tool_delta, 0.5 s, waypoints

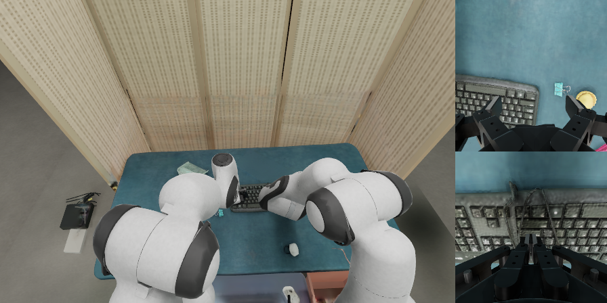R 245 1014 604, -2 93 38, -100 0 -6, 1. L -10 924 514, 8 100 6, -98 9 -16, 85. Camera 1077, -2 75 66, 100 3 0

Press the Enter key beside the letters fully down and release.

R491499508501497503499 L500500500500500500501
